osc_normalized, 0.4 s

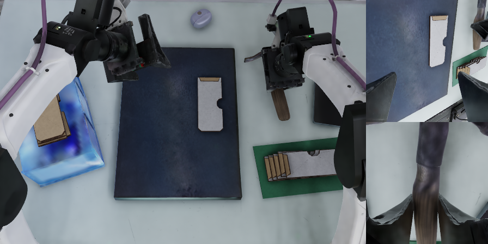R 456 -222 40, 35 6 -93, 15 -99 -1, 31. L 421 84 177, 42 -50 -76, 3 -83 56, 84. Camera -4 2 880, 39 1 -92, 2 -100 0

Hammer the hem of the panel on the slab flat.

[0.008, -0.002, 0.009, -0.003, 0.001, -0.001, 0.57, 0.000, 0.000, 0.000, 0.000, 0.000, 0.000, -0.96]
